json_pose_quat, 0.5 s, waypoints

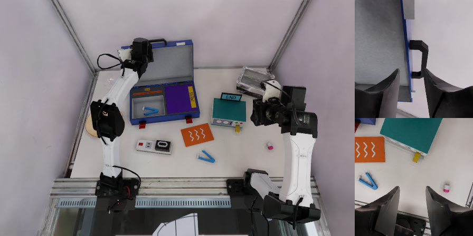R 219 -304 284, 68 18 -71, 25 -97 0, 37. L 613 157 286, 91 13 -39, 39 2 92, 33. Camera -179 -3 962, 50 3 -86, 0 -100 -3
{"right": {"position": [0.219, -0.304, 0.284], "rotation": [0.050, -0.918, -0.118, -0.374], "gripper": 0.037}, "left": {"position": [0.613, 0.157, 0.286], "rotation": [0.352, 0.558, 0.620, 0.424], "gripper": 0.033}}

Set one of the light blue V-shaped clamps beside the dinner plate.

{"right": {"position": [0.217, -0.303, 0.285], "rotation": [0.048, -0.917, -0.121, -0.378], "gripper": 0.038}, "left": {"position": [0.553, 0.157, 0.229], "rotation": [0.265, 0.630, 0.664, 0.304], "gripper": 0.046}}
